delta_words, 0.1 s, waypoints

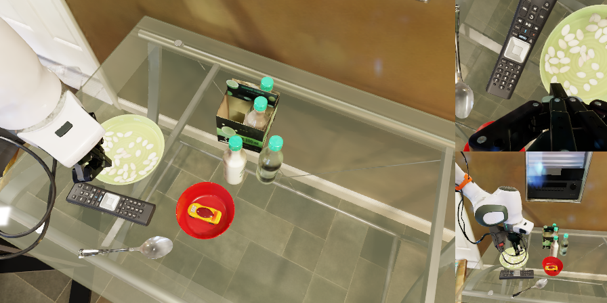R -233 502 230, 4 100 6, -14 -5 99, 0. Camera 633, 0 89 45, 100 0 0

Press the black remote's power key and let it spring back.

R left 23 down 7 near 2 tipnear 1 cw 6 open 1
